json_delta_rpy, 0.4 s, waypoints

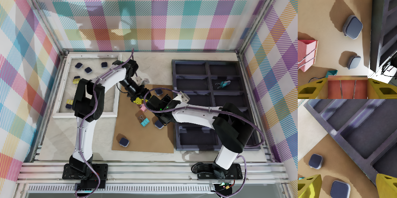R 309 -108 106, 71 -30 -64, -62 -70 -36, 61. L 331 32 88, -31 -59 -75, -18 -74 65, 41. Camera -167 10 960, 51 0 -86, 0 -100 -1

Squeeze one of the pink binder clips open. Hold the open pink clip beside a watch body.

{"right": {"position": {"x": -59.5, "y": 102.2, "z": 32.0}, "rotation": {"roll": 11.4, "pitch": -12.2, "yaw": 7.9}}, "left": {"position": {"x": 7.3, "y": -18.9, "z": 17.1}, "rotation": {"roll": -6.0, "pitch": 2.4, "yaw": 3.5}, "grip": 0.32}}
